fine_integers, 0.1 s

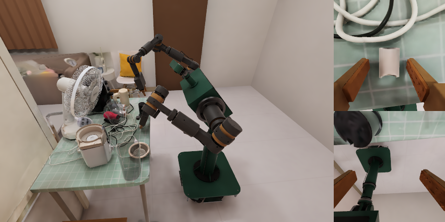R 536 -255 192, -31 2 -95, -6 -100 0, 72. L 570 -38 24, 34 -5 -94, -16 -99 0, 40. Base. Head 8 52. Camera 458 930 808, -7 -82 -56, -100 8 0
53590,-25490,19159,-30940,967,4879,7177,57040,-3792,2428,30584,-2444,5481,4020,0,0,0,1391,9089

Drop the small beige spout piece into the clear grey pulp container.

53591,-25486,19160,-30939,953,4882,7150,57148,-3703,2111,30620,-2424,5481,3988,0,0,3,1388,9070
